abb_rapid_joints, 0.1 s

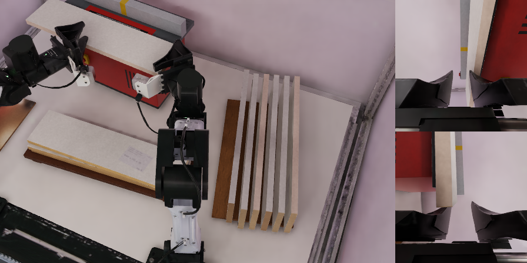R joints 16 95 49 49 -27 -89, 463 -126 257, 73 68 4, -4 -2 100, 48. L joints -25 85 46 38 5 89, 435 127 273, 86 -50 -1, -2 -1 -100, 39. Camera -309 -439 1073, 55 18 -82, 31 -95 0
T_ROB_R: MoveAbsJ [15.8,94.9,48.7,48.8,-26.8,-89.4], vmax, fine, tool0;
T_ROB_R: g_MoveTo 47.8;
T_ROB_L: MoveAbsJ [-25.4,85.2,46.0,37.6,5.2,89.5], vmax, fine, tool0;
T_ROB_L: g_MoveTo 39.5;

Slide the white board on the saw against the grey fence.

T_ROB_R: MoveAbsJ [16.7,96.6,48.9,47.9,-26.4,-89.6], vmax, fine, tool0;
T_ROB_R: g_MoveTo 46.9;
T_ROB_L: MoveAbsJ [-20.8,86.9,41.4,42.4,16.8,90.6], vmax, fine, tool0;
T_ROB_L: g_MoveTo 40.0;
